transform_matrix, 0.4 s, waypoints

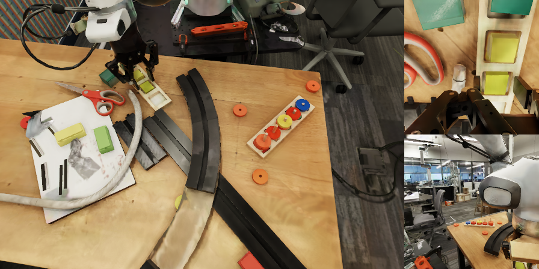R 375 -198 29, 16 12 -98, -60 80 0, 41. Camera 805 -63 535, -45 3 -89, 5 100 0
matrix: -0.783 -0.600 0.162 0.375 -0.588 0.800 0.121 -0.198 -0.202 -0.001 -0.979 0.029; gripper: 0.041

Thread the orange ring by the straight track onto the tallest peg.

matrix: -0.797 -0.588 0.141 0.378 -0.578 0.809 0.107 -0.209 -0.177 0.004 -0.984 0.091; gripper: 0.056
